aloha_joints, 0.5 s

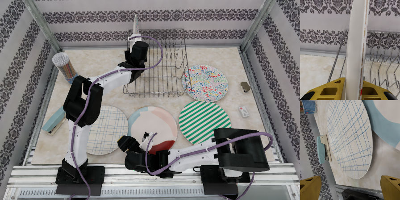R joints 88 99 45 15 33 113, 104 112 88, 56 63 -54, -35 -41 -84, 66. L joints -29 124 93 7 -37 -14, 565 83 187, 93 15 -33, 15 -99 -3, 6. Camera -111 1 849, 50 1 -87, -1 -100 -1
[-0.499, 2.170, 1.628, 0.119, -0.651, -0.236, 0.07, 1.538, 1.735, 0.784, 0.255, 0.571, 1.978, 0.71]

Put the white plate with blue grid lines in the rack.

[-0.539, 2.117, 1.538, 0.073, -0.690, -0.325, 0.32, 1.538, 1.735, 0.784, 0.255, 0.571, 1.978, 0.73]
